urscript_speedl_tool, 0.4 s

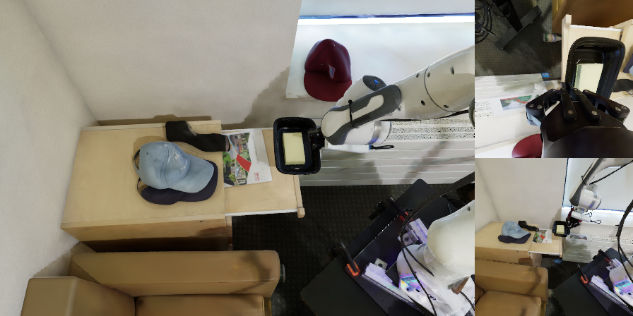R 270 1097 607, -25 97 -2, -97 -25 1, 12. Camera 1196, 0 89 46, 100 0 0

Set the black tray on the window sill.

speedl(in_tool([-0.048, -0.101, -0.041, 0.00, -0.08, 0.32]), a=5)
rq_move(255)
